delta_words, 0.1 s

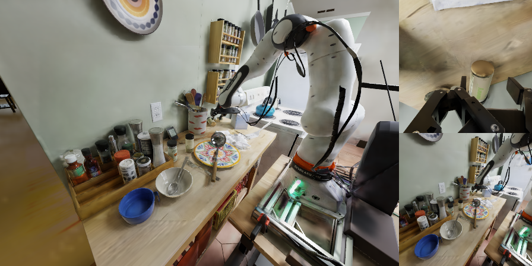R 154 377 1012, -20 90 38, -95 -7 -31, 64. Camera 457, 2 45 89, 100 -5 0

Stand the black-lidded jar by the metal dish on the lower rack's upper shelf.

R left 7 up 3 away 15 tipaway 1 tipleft 1 close 1
